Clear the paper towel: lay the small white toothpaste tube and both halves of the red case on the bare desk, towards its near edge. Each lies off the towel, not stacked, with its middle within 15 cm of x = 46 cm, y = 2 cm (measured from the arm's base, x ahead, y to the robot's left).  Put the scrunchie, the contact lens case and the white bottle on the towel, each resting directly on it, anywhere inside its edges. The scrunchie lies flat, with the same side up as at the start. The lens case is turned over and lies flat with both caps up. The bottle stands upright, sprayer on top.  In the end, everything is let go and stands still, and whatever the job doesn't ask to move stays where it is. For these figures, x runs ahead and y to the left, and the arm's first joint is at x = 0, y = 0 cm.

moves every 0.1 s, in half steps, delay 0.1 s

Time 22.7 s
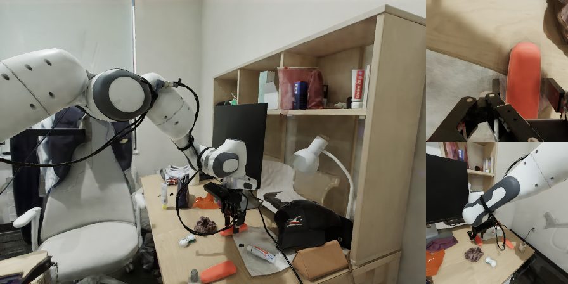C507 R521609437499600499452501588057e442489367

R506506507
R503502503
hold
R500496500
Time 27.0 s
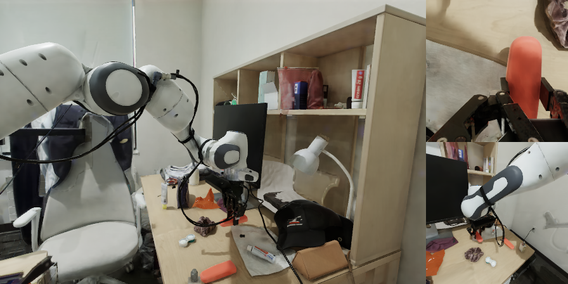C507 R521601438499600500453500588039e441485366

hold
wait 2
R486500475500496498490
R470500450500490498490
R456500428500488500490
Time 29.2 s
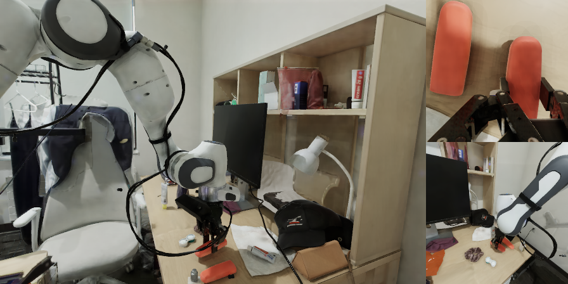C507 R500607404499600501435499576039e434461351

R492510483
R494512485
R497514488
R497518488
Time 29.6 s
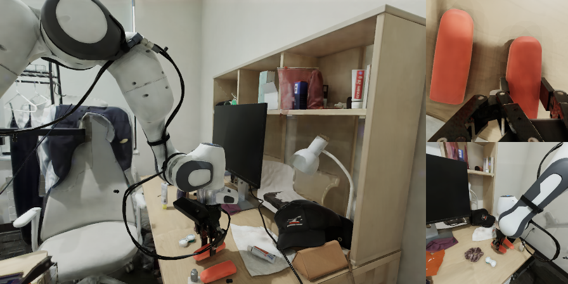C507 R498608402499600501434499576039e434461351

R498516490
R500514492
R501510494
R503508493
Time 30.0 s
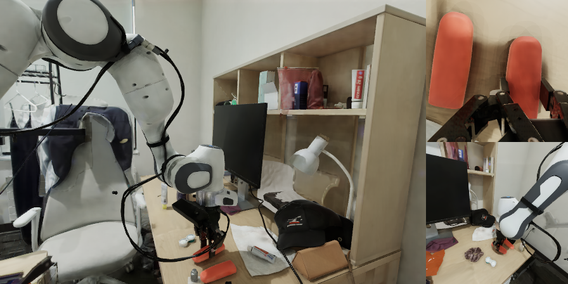C507 R498610402499600501434499576039e434462351

R503506493
R503506493
R501506494
R499506496
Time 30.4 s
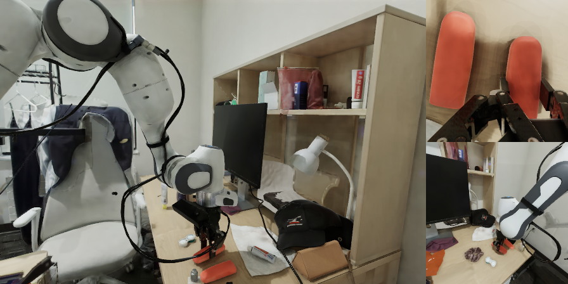C507 R498610401499600500434499575039e434462351

hold
hold
hold
hold
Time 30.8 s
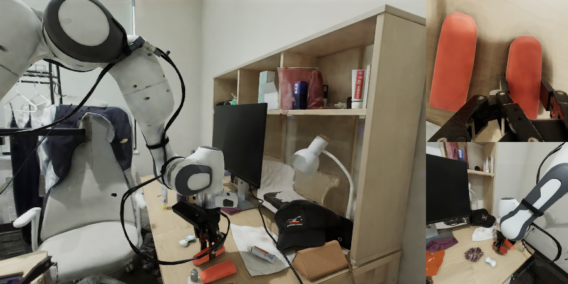C507 R498611401500600500433500574039e435462351

hold
R500498500500500500518
R500498500500500500518
R500496500500500500518
R500496500500500500511
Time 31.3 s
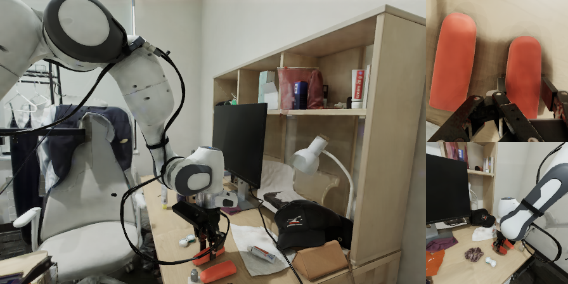C507 R498611401500600500433500575050e435462351

R500470502
R501442504
R497410530500494500505
R490384552499488502505
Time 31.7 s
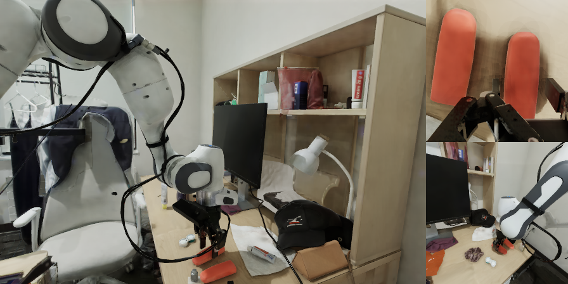C507 R499608402501600501433500575057e434461351

R482406574497482503513
R481436587497478503509
R483470592497478503507
R485494569495482503500
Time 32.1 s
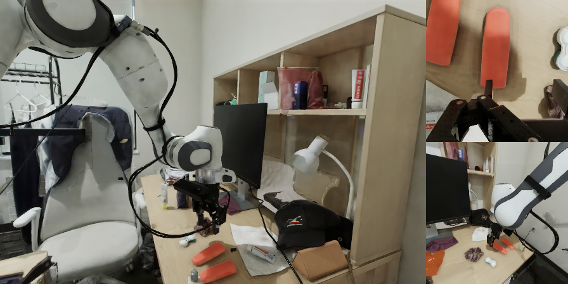C507 R497595413501600502428500569071e429456349

R490510572495482503509
R496520577495480503509
R496524587495480503507
R498522579495482503500
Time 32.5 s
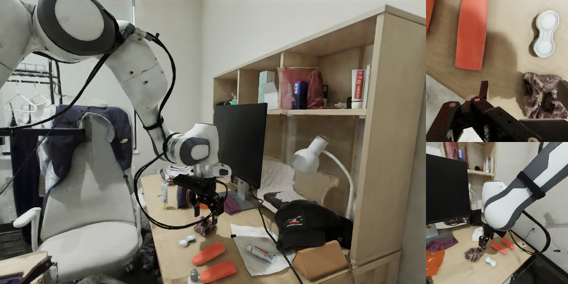C507 R495594425501600502421500562080e429459354

R499520572495482503509
R501518564495484503509
R501516555495484503507
R501514549497484503500
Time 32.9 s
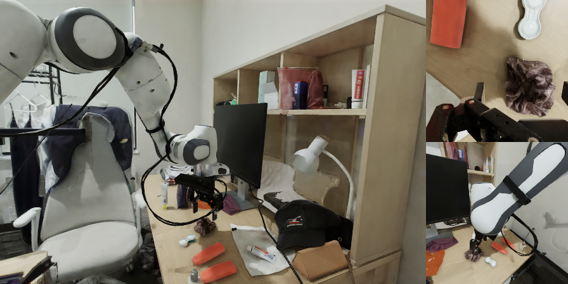C507 R494596434501600502418500558088e431464358

R501512541497486503500
R500510535495488503500
R499510529495488503500
R498508527495488503500
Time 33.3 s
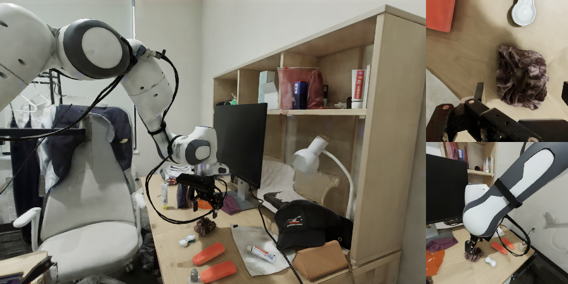C507 R494597439501600502416500555088e432467360

R498508527495488503500
R498508527495488503500
R497508523495490503500
R498508517497492503500
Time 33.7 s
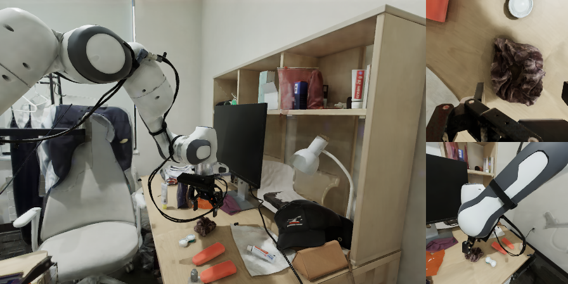C507 R494598442501600502415500553088e432468361

R498506511497492503500
R497506507497492503500
R497504507497492503500
R497504507497494503500
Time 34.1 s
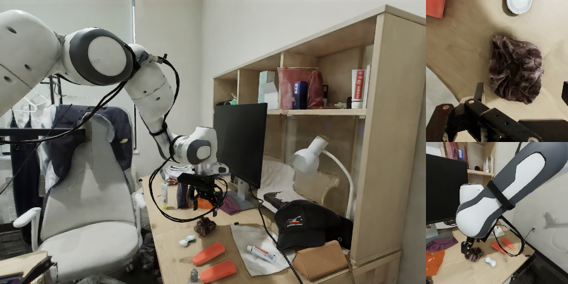C507 R494598443501600502414500552088e432469362

R497504507497494503500
R499504504
hold
hold
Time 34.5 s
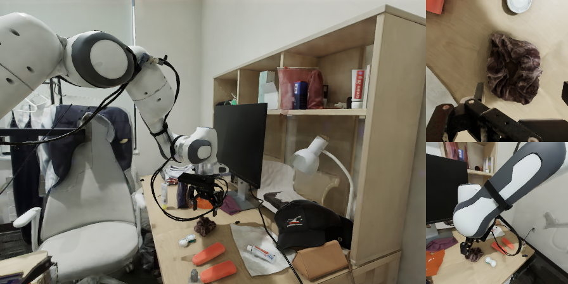C507 R494598444500600500413500549088e433470363

hold
hold
hold
hold
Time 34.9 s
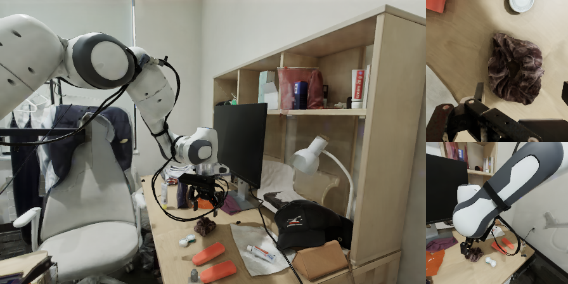C507 R494599444500600500413500549088e433471363

hold
hold
hold
hold
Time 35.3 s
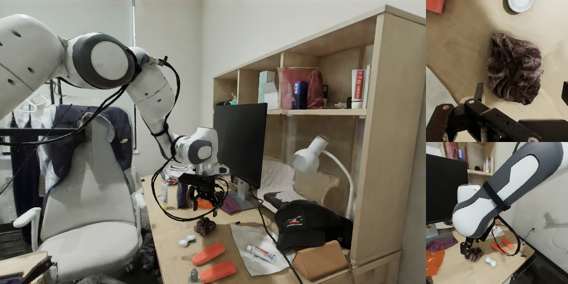C507 R494599444499600500413499549088e433471363

R500518498500502500500
R500534498
R500546498500504500500
R502542501
R506540507
R509534510503504497500
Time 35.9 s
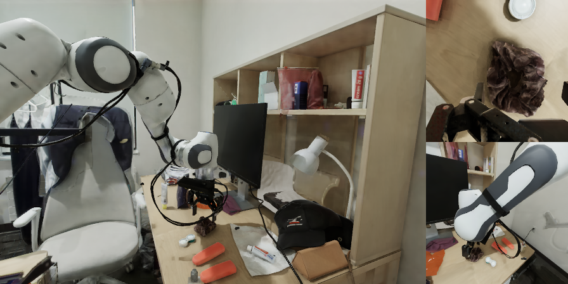C507 R493603442498600498413499549088e433473364

R509530512503504495500
R508528515503504495500
R508522515503504495500
R507522513503504495500
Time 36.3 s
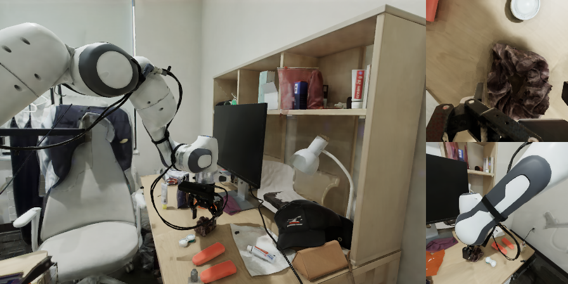C507 R493607442498600498413499549088e434475365

R509524512505506497500
R509526510505506497500
R509522510505506497500
R509516510503506497500
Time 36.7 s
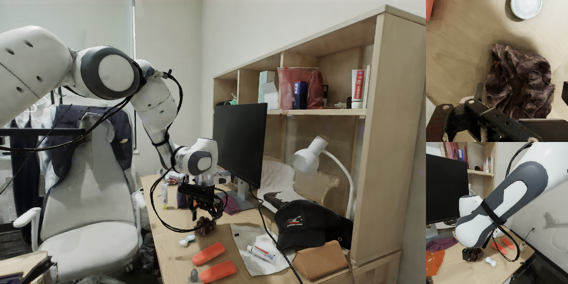C507 R493609442498600498413499549088e434476366

R509510512503506497500
R509508512503506497500
R507506511503504497500
R506508509503504497500
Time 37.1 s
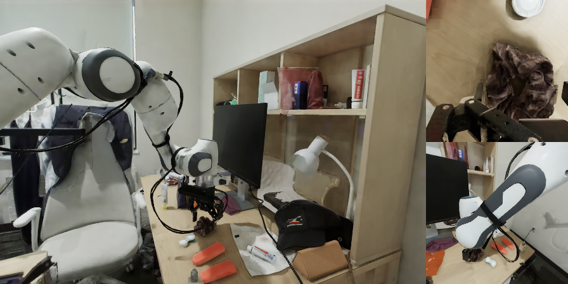C507 R493610443498600498413499550088e435477366

R504508507503504497500
R503506505
R503504503
hold
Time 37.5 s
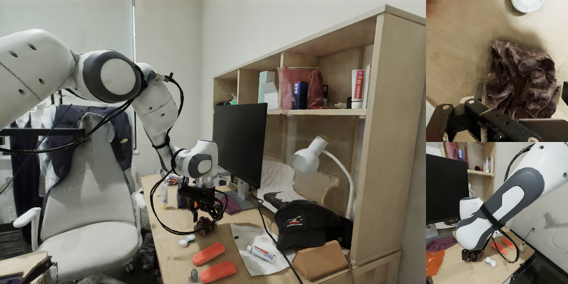C507 R494611443499600500414499551088e435478367

hold
hold
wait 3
R498498499500500500460
R498500499500500500460
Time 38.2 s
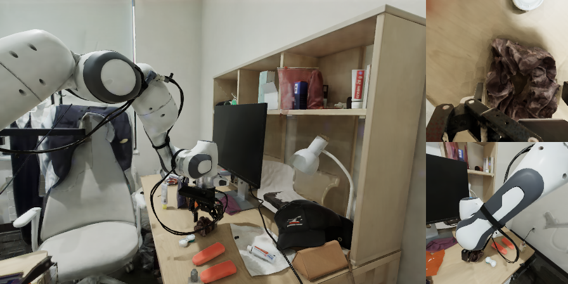C507 R494611444500600500414500551087e435478367

R500498498500500500460
R500498498500500500460
R500498498500500500460
R500498498500500500460
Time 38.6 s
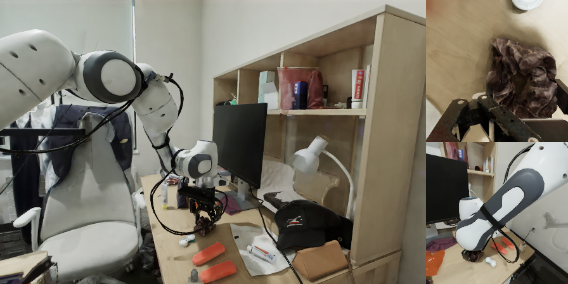C507 R494611444500600500414500551069e435478367

R500486498500500500460
R500474498
R500452498
R499432496
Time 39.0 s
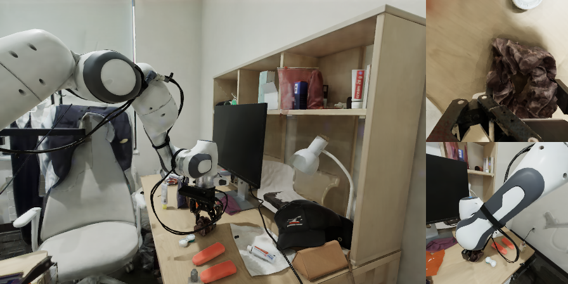C507 R494610444500600500414500551069e435477366

R494440493
R491456488
R486476483
R483488481495500503490
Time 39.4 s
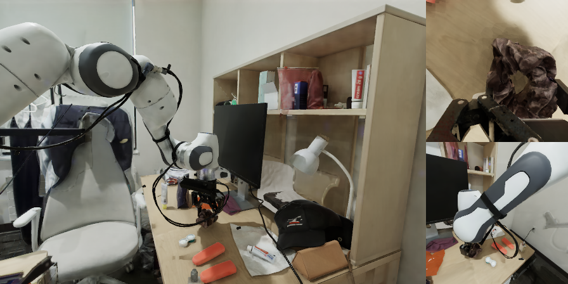C507 R496603446502600502414500551069e434475365

R483494481495500503490
R485492481495500503490
R488490484
R491490490
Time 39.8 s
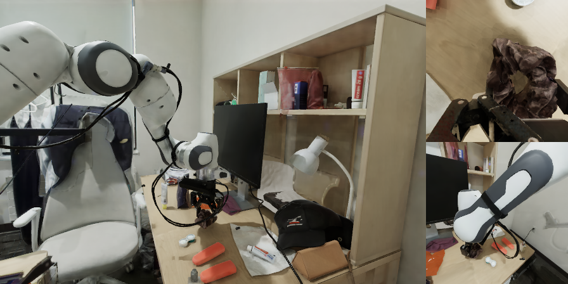C507 R495603445500600501414500551069e434474365

R495492495
R498496499
hold
hold
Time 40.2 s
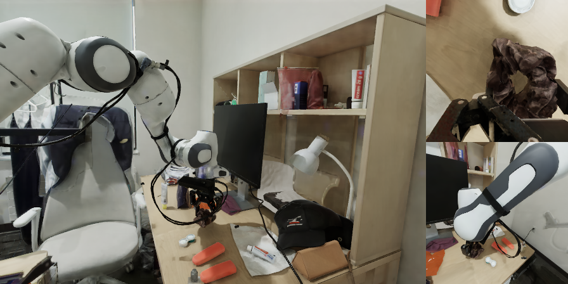C507 R494602443500600499414500551069e433472364

R500504502
R500504502
R503502503
R503502503
R503502503
R503502503
R503502503
R503502503
R503502503
R503502503
R503502503
R503502503
R503502503
R531500493502516500490
R558500484502530500490
R557500482500530502490
R569502480500536502490
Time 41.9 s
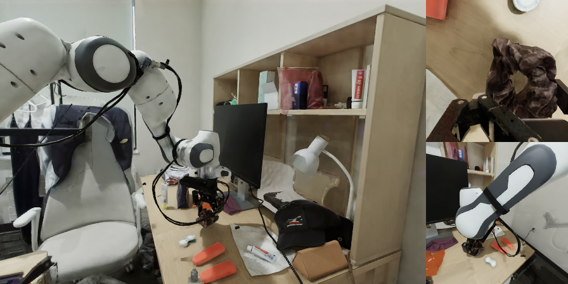C507 R498601442501600500418501558069e434473364

R575502476501542504490
R560502484501534504490
R565502481501538504490
R573504479501542504490
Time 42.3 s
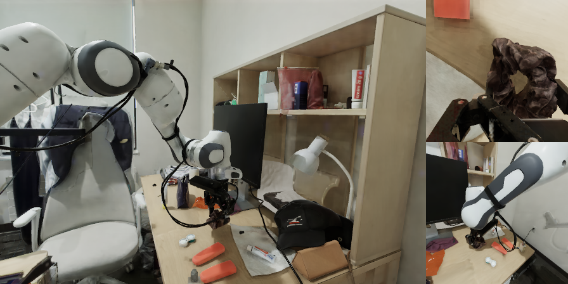C507 R508601438501600500430501572069e437475363

R560504484501536504490
R568508484501536504490
R574512483501540504490
R569514486501536504490
